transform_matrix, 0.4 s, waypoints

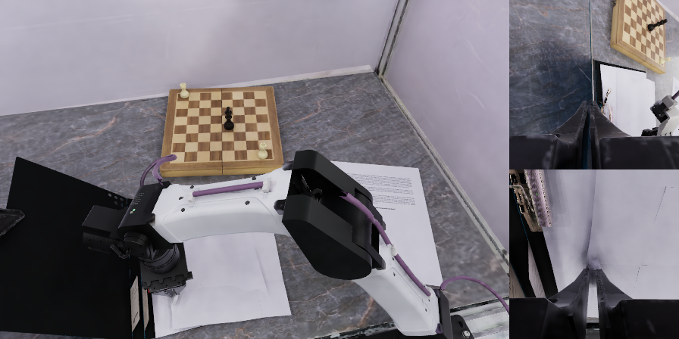R 190 90 31, 23 -1 -97, 1 -100 2, 9. L 301 316 180, 85 -33 -40, 0 -76 65, 2. Camera -116 14 717, 62 -15 -77, -22 -98 1
right matrix: 0.972 0.011 0.235 0.190 0.015 -1.000 -0.013 0.090 0.235 0.016 -0.972 0.031; gripper: 0.009
left matrix: 0.519 0.003 0.855 0.301 0.555 -0.761 -0.335 0.316 0.650 0.648 -0.397 0.180; gripper: 0.002

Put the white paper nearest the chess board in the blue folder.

right matrix: 0.968 0.016 0.250 0.190 0.019 -1.000 -0.008 0.094 0.250 0.013 -0.968 0.036; gripper: 0.000
left matrix: 0.519 0.003 0.855 0.301 0.555 -0.761 -0.335 0.316 0.650 0.649 -0.397 0.180; gripper: 0.000
